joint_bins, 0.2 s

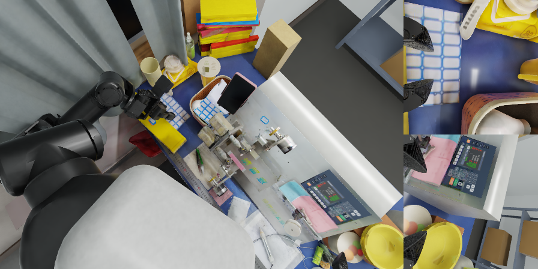R joints 3 -8 -47 -129 31 46 93, 378 -448 221, 76 30 -58, 39 -92 2, 92. L joints 30 29 27 -132 80 79 43, 263 353 33, 38 2 -93, 7 -100 1, 46. Camera 174 23 857, 15 18 -97, 76 -65 0

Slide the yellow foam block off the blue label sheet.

128 128 128 128 128 128 128 255 142 138 121 128 117 110 115 125
